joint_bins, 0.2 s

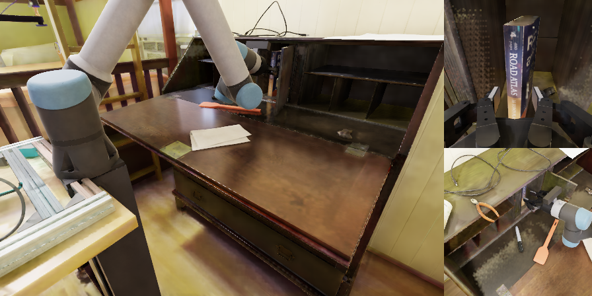R joints -206 -50 112 -219 -60 -12, 735 -72 110, 93 10 -34, 11 -99 0, 44. Camera -102 -600 272, 63 61 -48, 69 -72 -1

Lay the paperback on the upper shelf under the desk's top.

128 128 128 128 128 128 132
